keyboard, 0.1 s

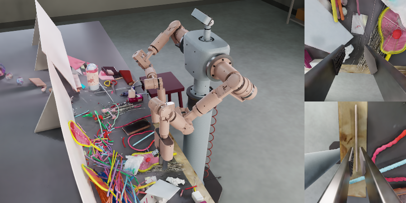R 79 1239 1474, 10 96 -25, -93 0 -37, 12. L 55 1160 1126, -1 100 -5, -36 4 93, 40. Camera 1268, 0 56 83, 100 0 0

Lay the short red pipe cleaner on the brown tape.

R> a6 r16 w3 z23 L> x1
